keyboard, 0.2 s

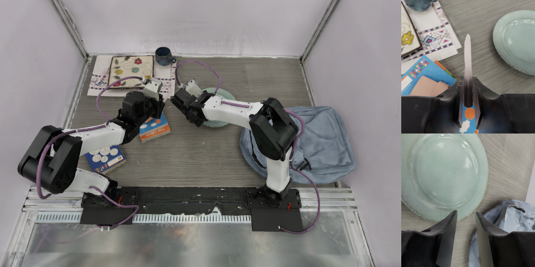R 68 763 523, 30 61 73, 76 -62 20, 31. L -147 746 542, 39 35 85, 91 1 -42, 12. Camera 863, 2 88 47, 100 -2 0

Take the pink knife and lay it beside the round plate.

R> d1 w9 k1 e7 j5 z8 L> d26 f2 s13 i1 e2 x12
